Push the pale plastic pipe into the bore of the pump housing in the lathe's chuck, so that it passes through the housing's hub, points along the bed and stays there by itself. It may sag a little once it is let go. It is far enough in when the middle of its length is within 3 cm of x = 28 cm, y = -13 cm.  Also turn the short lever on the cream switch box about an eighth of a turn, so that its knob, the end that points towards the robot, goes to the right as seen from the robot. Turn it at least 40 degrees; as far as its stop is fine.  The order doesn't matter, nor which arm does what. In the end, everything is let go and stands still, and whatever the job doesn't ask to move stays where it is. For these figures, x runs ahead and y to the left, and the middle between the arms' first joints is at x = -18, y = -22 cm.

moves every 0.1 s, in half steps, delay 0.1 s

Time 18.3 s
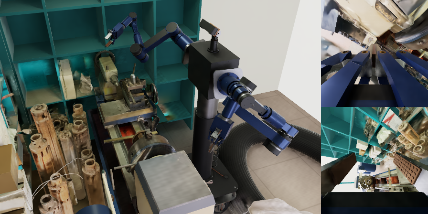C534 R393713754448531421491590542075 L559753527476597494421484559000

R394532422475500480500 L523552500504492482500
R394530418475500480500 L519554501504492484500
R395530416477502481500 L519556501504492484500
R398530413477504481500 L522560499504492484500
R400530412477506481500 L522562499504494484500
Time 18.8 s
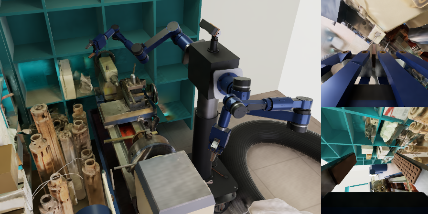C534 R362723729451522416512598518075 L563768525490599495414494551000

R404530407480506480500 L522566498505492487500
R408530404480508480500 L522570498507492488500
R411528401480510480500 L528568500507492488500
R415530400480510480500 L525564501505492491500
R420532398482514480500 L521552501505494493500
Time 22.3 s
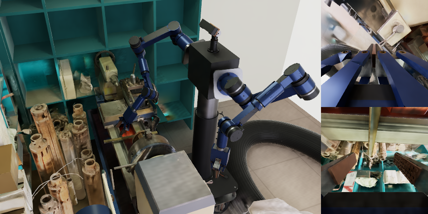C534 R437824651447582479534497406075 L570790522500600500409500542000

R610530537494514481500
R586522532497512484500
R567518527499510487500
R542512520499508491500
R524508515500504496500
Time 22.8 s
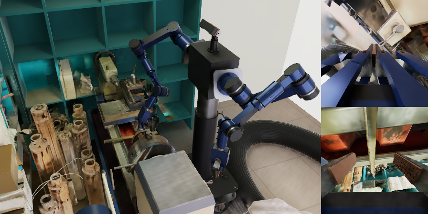C534 R456829657456587480526491404075 L570790522500600500409500542000

R509504510
R499502508
R495500507
R495500507
R496502505
R495502507
R496500505
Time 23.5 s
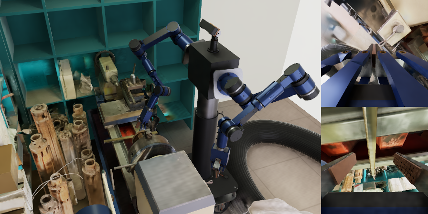C534 R457829657456588480525490404075 L570790522500600500409500542000

hold
hold
hold
R494510500500502500473 L498510495
R489520502500502500473 L494522487
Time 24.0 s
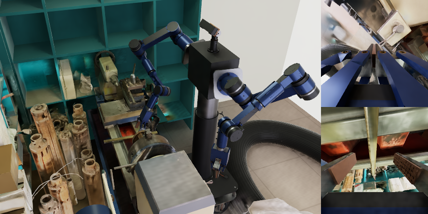C534 R455830658456588481524491403059 L569791522499600500409500542000

R483534500500502500481 L491538484
R477544498 L489548483
R481538499 L495544492
R485530499 L500536496
R491520497 L501526498
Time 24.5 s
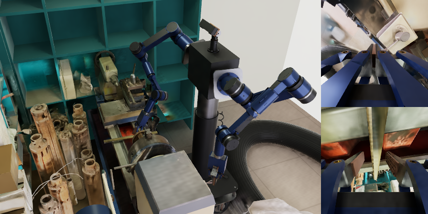C534 R451839657456588481523490403047 L567801518499600500409500542000

R494512498 L502514501
R496506499 L502506501
hold
hold
hold
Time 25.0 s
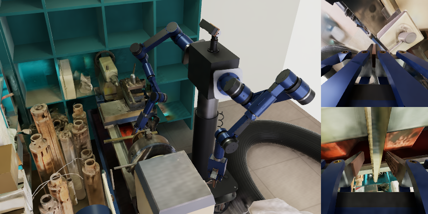C534 R450840657456588481523491403046 L567803518500600499409500542000

R502500501500500500493 L499502508
R500500500500500500493 L499502515
R500500500500500500486 L498500523
R500500500500500500486 L496500533
R500500500500500500486 L492500533
R500500500500500500486 L489500534
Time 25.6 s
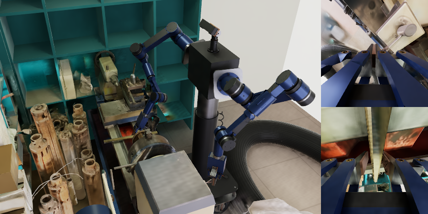C534 R450840657456588481523491403023 L567803525500600499409501541000

R500488500500500500486 L486500533
R500478500500500500487 L482500532
R500460494500496500493 L476500530
R500446489500494500493 L474500529
R496438475499484502493 L476500523
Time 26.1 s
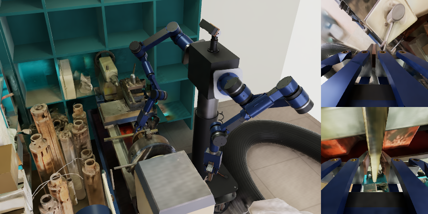C534 R451832655457588479527491404022 L562803532500600499409501541000

R499436463501474503490 L479500518
R498440454501460503490 L483500511
R498446448501448503490 L489500507
R496452464501446503490 L500492500
R495456479500446504490 L507486494
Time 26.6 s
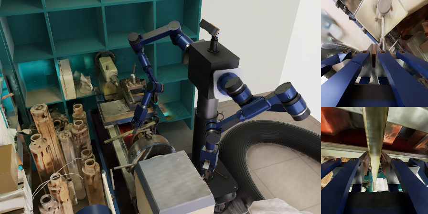C534 R452818644468587464567494426022 L560802534501600499409501542000

R495462490500448504490 L511470487
R496462494501448503490 L518456485
R494464498501452503490 L514448486
R494466500499456502490 L509446486
R495470502500458500490 L503462491
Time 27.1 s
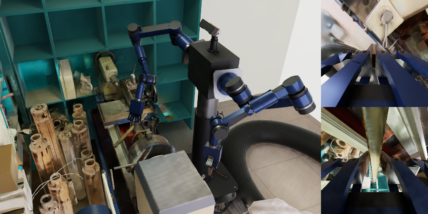C534 R452809643484587454592496462022 L563792531501600500409501542000

R495472502501462503490 L500476494
R496472500501464503490 L499488497
R497472501502464501490
R496470499499464502490
R498470499499464502490
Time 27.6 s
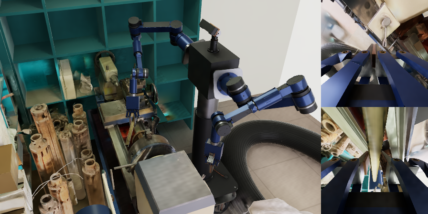C534 R452802644502588452600499502022 L563789530500600499409500542000

R497468501502466501490
R496464499502466501490
R498446495499466502490
R500432494499466502490
R506440479500480500490
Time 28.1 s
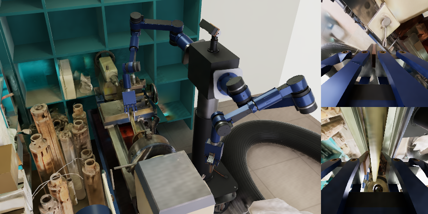C534 R452789643515588456594500533022 L563789530500600499409500542000

R509454463
R511476470
R506492483
R503498492
hold
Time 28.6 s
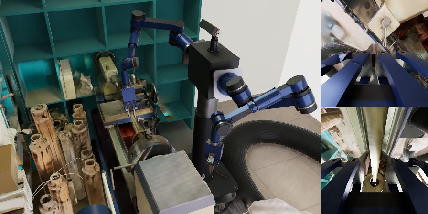C534 R454785638516588456594500535022 L563789530500600499409500542000

hold
hold
R501500496498498499490 L502500501500498500540
R502502490496498499490 L500500500500498500540
R504502484 L500500500500500500540
R507500481 L500500500500500500540
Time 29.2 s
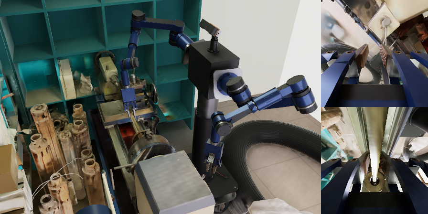C534 R454785636517588455594500535022 L563788530500600499409500541040

R507500481 L500500500500500500530
R506500483 L500500500500500500518
R506500483 L500500500500500500506
R506500483
R508500484
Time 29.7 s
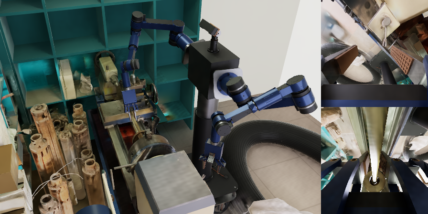C534 R456785631517588455594500535022 L563788530500600499409500541068

R506500485
R504500489
R503500491
R502500494
hold
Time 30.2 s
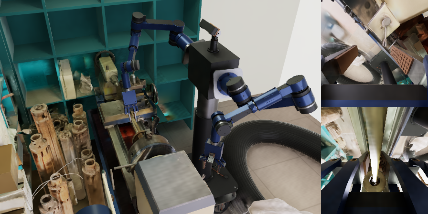C534 R456785630517588456593501536022 L563788530500600499409500541068

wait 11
R499498508
R495498519
R492496521
R490494522
R494498511
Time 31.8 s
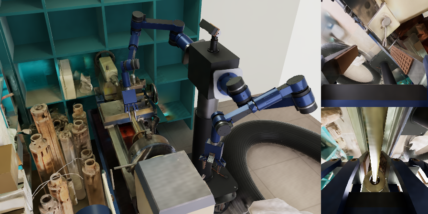C534 R455784633517587455594500535022 L563788530500600499409500541068

R498500499
R503500492
R504500489
R503500492
hold
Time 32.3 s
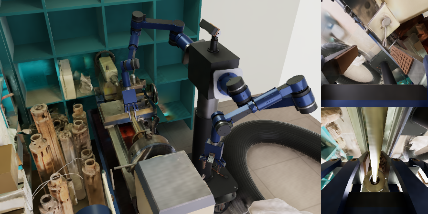C534 R456784632517587455593500536022 L563788530500600499409500541068

hold
hold
R499498497
R498498495
R498500493
R502500494
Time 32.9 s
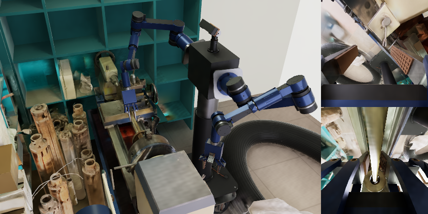C534 R455784631517587455594500535022 L563788530500600499409500541068

R503500492
R504500489
R504498489
R503500491
R502500494
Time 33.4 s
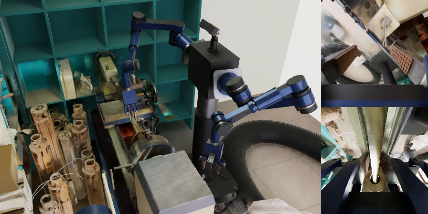C534 R456784629517587455594500535022 L563788530500600499409500541068

hold
hold
hold
R504500495
R505502491498500499490
R507502486
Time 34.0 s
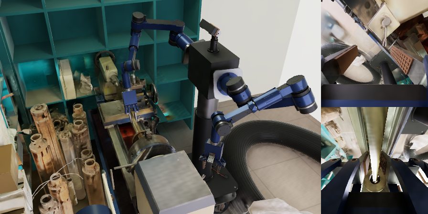C534 R457784627517587454594500535022 L563788530500600499409500541068

R507502481
R508502477
R510500478
R511500476
R509500476
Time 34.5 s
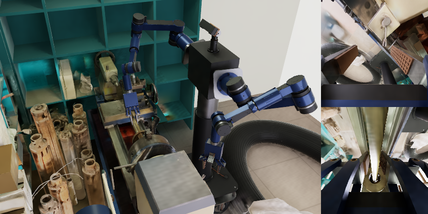C534 R459784621517587454594500535022 L563788530500600499409500541068

R512500473
R514500469
R515500465
R515500465
R513506471494500498490
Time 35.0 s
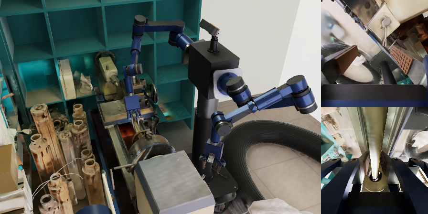C534 R462784614517587454594500535022 L563788530500600499409500541068

R508512477489500496490
R506520489485500494490
R501524496483502494490
R499518502489500496490
R499512502494500498490
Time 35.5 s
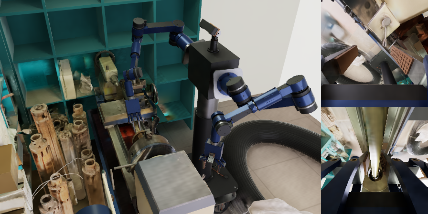C534 R463789610521580443594500535022 L563788530500600499409500541068

R500504500
hold
hold
hold
R500502500500500500540
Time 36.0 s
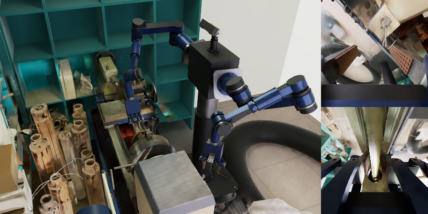C534 R464789610521579443594500535026 L563788530500600499409500541068

R500504500500500500540
R499494504500500500540
R497484508500500500521
R493470514500500500508
R490458522
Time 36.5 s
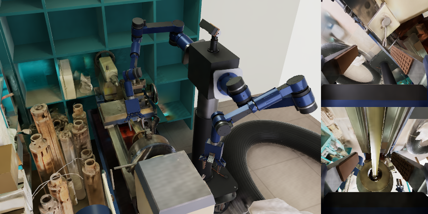C534 R463786612521579443594500535069 L563788530500600499409500541068

R484442530
R484432537
R482430536
R482430536
R486448527
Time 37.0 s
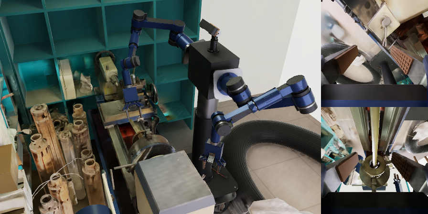C534 R460769621521579443594500535069 L563788530500600499409500541068

R490468515
R497486508
hold
hold
hold
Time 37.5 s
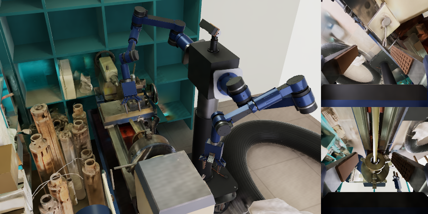C534 R458765623521579443594500535069 L563788530500600499409500541068

hold
hold
hold
hold
hold
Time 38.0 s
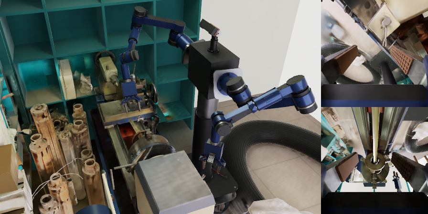C534 R458765623521579443594500535069 L563788530500600499409500541068

hold
hold
hold
hold
hold
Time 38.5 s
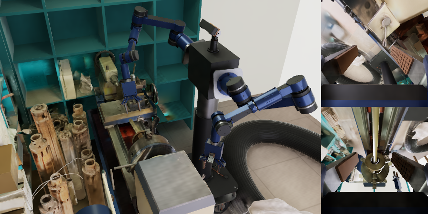C534 R458765623521579443594500535069 L563788530500600499409500541068

done
